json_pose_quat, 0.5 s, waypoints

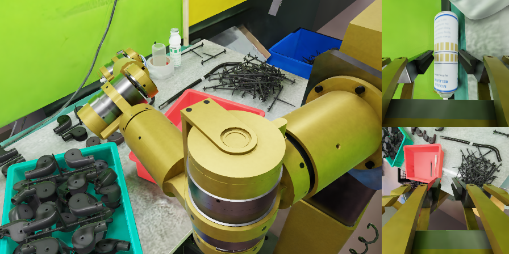R 314 -185 327, 4 39 -92, 36 -87 -35, 24. L 791 5 27, 70 -44 -57, -62 2 -78, 56. Camera -78 635 670, 48 -56 -67, -76 -65 1
{"right": {"position": [0.314, -0.185, 0.327], "rotation": [0.191, -0.965, -0.174, -0.053], "gripper": 0.024}, "left": {"position": [0.791, 0.005, 0.027], "rotation": [0.158, -0.546, 0.698, -0.436], "gripper": 0.056}}

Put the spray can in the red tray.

{"right": {"gripper": 0.025}, "left": {"position": [0.784, 0.008, 0.055], "rotation": [0.160, -0.545, 0.695, -0.441], "gripper": 0.046}}
